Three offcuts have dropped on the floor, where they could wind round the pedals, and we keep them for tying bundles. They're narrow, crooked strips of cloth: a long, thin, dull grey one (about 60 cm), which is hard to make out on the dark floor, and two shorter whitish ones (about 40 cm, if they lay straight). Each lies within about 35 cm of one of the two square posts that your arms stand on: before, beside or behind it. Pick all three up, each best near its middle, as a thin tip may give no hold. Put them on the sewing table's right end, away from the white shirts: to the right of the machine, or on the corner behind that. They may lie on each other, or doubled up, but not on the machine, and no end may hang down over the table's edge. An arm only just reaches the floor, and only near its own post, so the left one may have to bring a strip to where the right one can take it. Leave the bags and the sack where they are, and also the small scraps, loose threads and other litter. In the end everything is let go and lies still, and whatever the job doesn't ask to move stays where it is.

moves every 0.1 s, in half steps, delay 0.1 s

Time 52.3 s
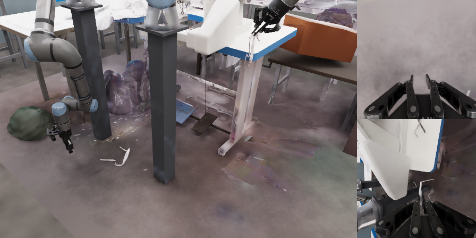C534 R580583545454581536570558459009 L333789581500600499437500578040

R543360657499516517492
R551400680497514518492
R550442702496512517492
R546472714497508514492
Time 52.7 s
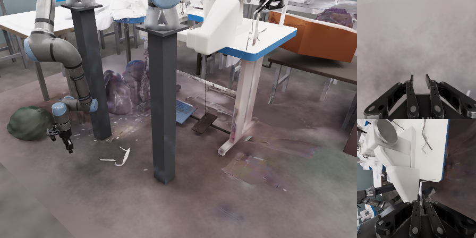C534 R586567564451579538564562454009 L333789581500600499437500578040

R541498722497506511492
R538514724499504506492
R546550707
R554580690
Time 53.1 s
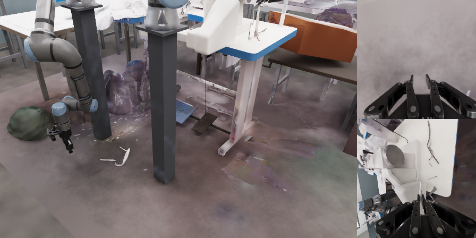C534 R591567590449577539560564452009 L333789581500600499437500578040

R562608664
R568626644
R568630625
R568630613
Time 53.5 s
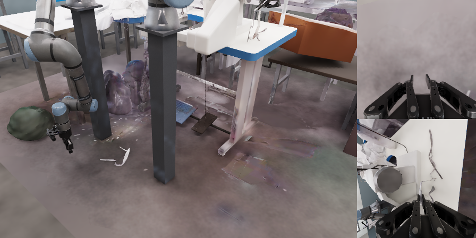C534 R598580609449577539559564451009 L333789581500600499437500578040

R566622603
R564614599
R561598594
R559586591
